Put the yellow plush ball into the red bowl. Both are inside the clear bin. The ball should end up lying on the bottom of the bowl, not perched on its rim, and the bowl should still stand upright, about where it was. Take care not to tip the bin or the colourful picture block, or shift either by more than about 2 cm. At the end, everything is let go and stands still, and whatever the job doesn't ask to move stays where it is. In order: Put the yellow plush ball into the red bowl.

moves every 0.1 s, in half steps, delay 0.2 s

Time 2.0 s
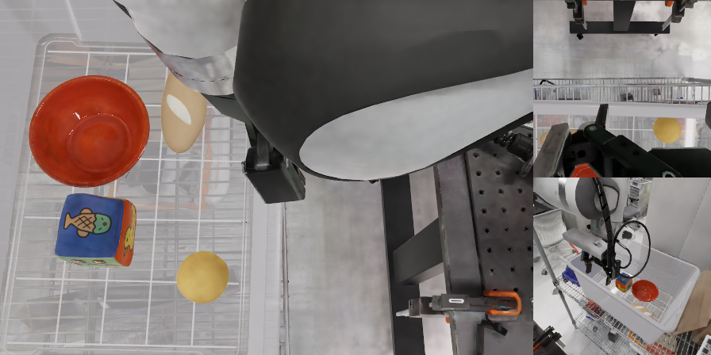C573 R503620294526597497503496400088e601517297

R408532498491498491500
R425524498491498491500
R431538497491498491500
R432548496491498491500
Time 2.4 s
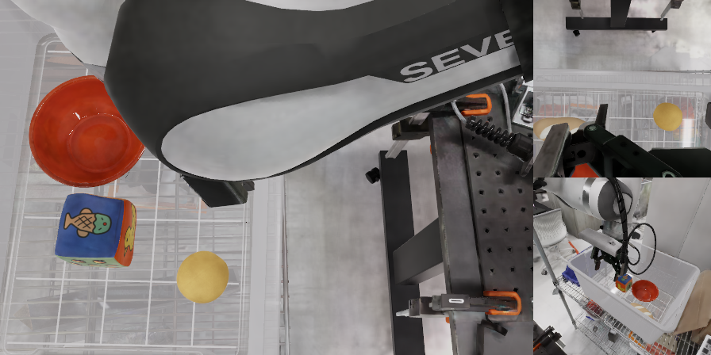C573 R493625294528596495503494400088e589525298

R429558493490498493500
R443544494492498494500
R450552491492498494500
R455558488492498494500
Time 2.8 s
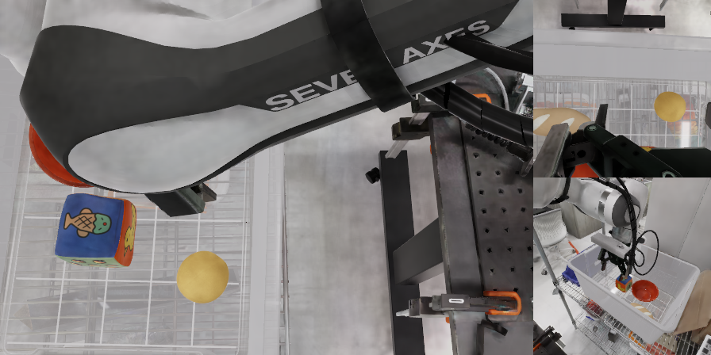C573 R485633293531595493502492400088e579535298

R453566484490498493500
R462552485492498494500
R466558478492498494500
R468562472492498494500
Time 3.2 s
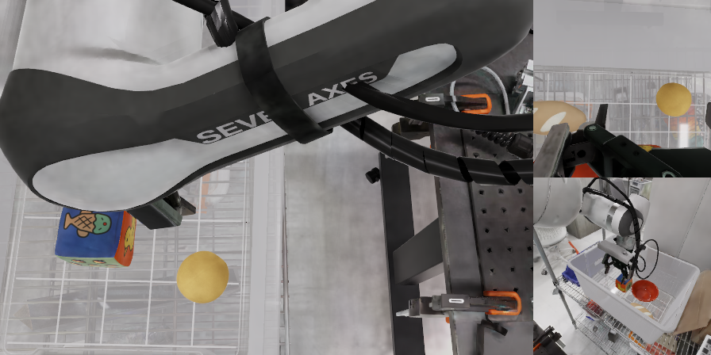C573 R479643292533594492502491400088e572544298

R469570468492498494500
R474552471493500495500
R477556467494500498500
R480558459
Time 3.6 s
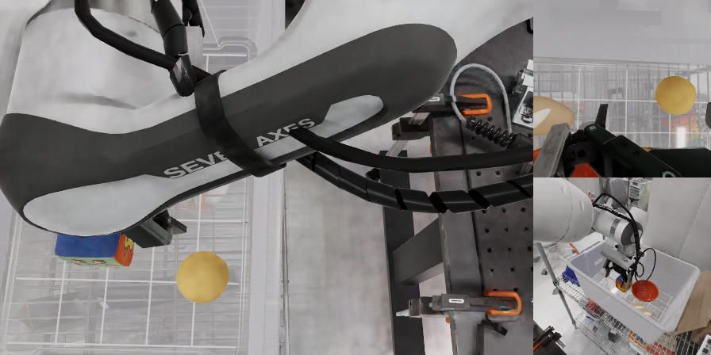C573 R476654289535593490502489401088e567553298

R479562453496500499500
R477550459
R477546459
R479538461
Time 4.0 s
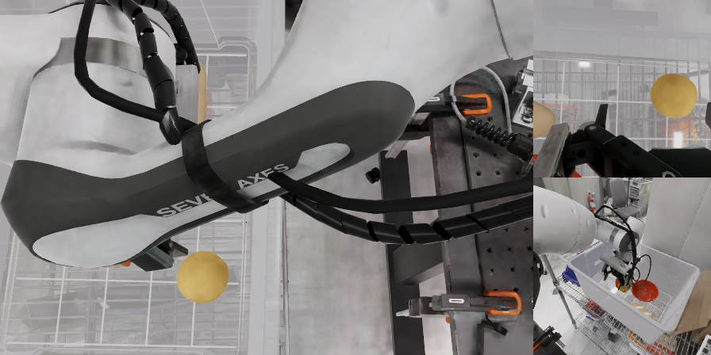C573 R476664285537592489504487401088e564561296

R479530463498506503500
R483524466498506503500
R484518471499506502500
R486514475
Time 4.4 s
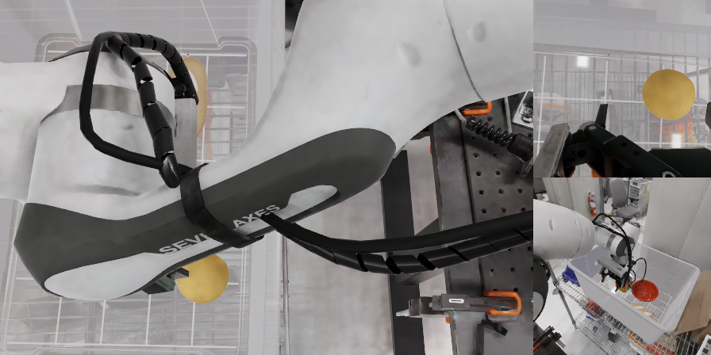C573 R475671280537592489504487401088e562566294

R485512477
R486512478
R486512478
R486512478
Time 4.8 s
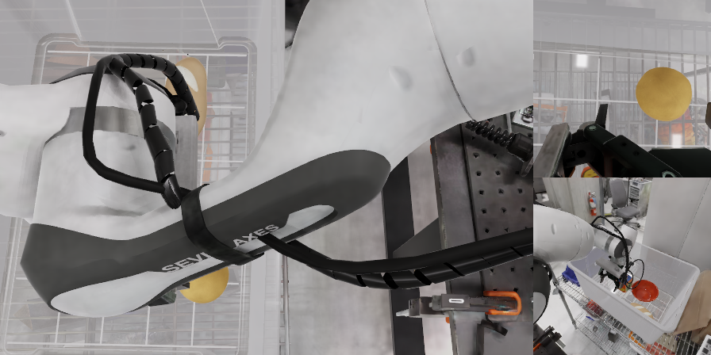C573 R475674277538592489504487401088e561568293

R484506481
R484502484498504503500
R484498488498504503500
R485496490496504502500
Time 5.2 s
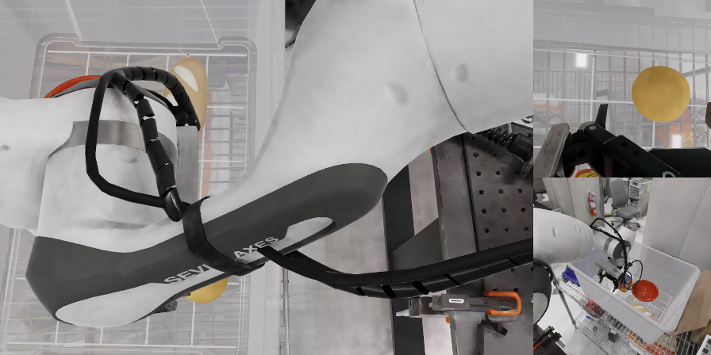C573 R475676276538592490504487401088e561570293

R487496491
R487496491
R490498493
R495498497
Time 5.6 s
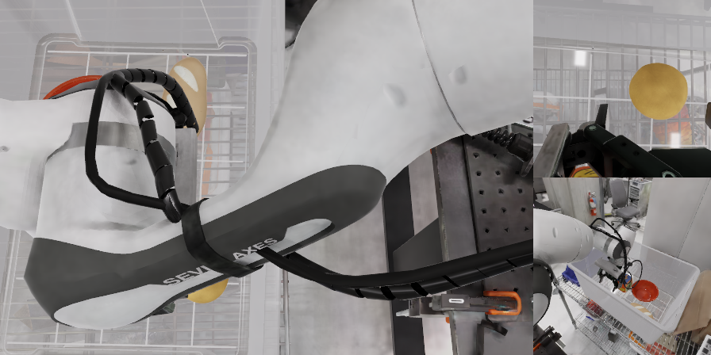C573 R474676275537592489504486401088e561570292

hold
hold
hold
R504498501
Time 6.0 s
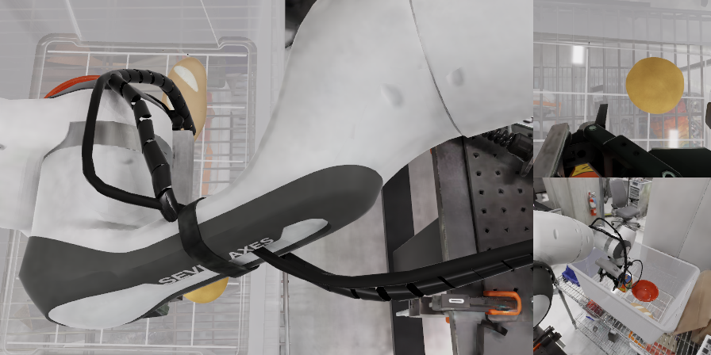C573 R473676274536593488503486401088e561571292

R504498501
R504498501
R504498501
hold
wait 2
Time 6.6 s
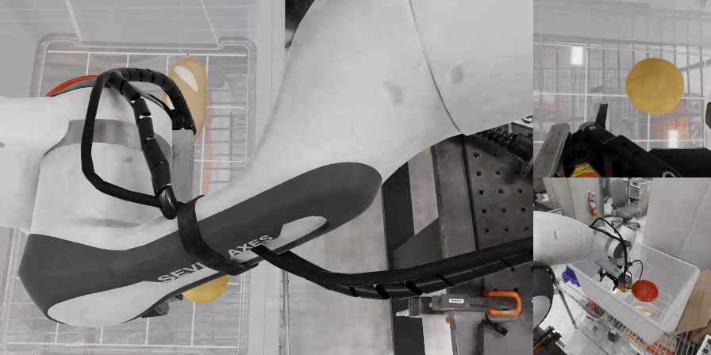C573 R473676274536592487502485401088e561571293

hold
R512522494
R523540489
R528554485
R523548489
R519546491
R516538492
R515536493
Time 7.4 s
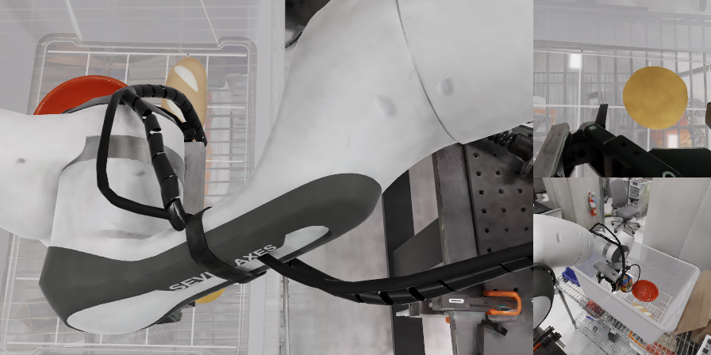C573 R476681272538592487502485401088e561572292

R512532494
R511530495
R511528495
R509526494
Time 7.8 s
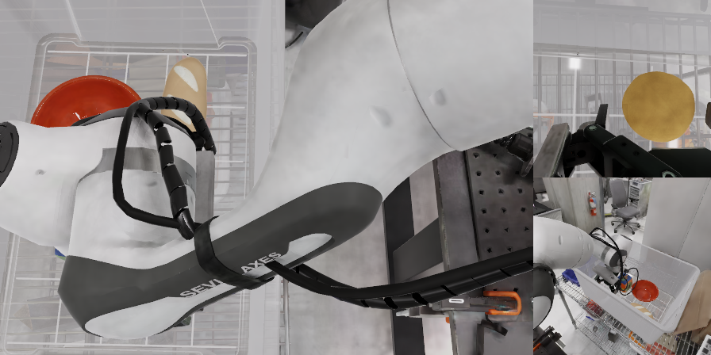C573 R478686272538591487502485401088e561572292

R509526494
R508524496
R505520496502500504460
R504514498502500504460
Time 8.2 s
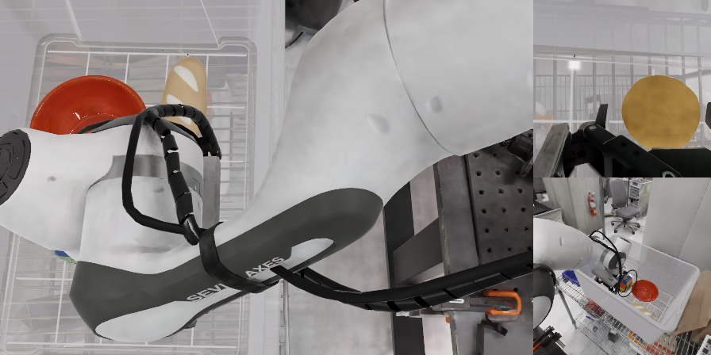C573 R480688271538591487502485401088e561572292

R501512498502500504460
R501510498502500504460
R501510498502500504460
R501510498502500504460
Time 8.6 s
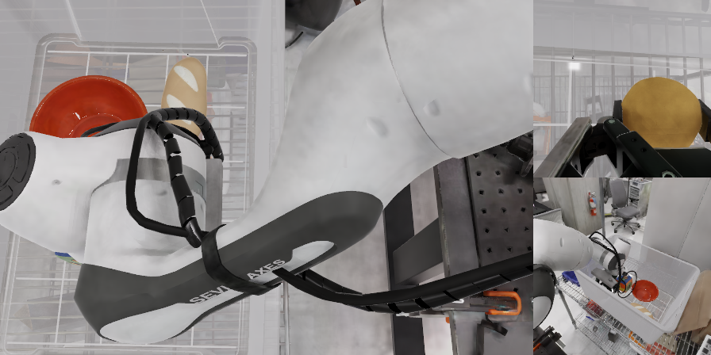C573 R480689271538591487502485401061e560572292

R503508500502500504460
R503506500502500504460
R503504502
R503504502
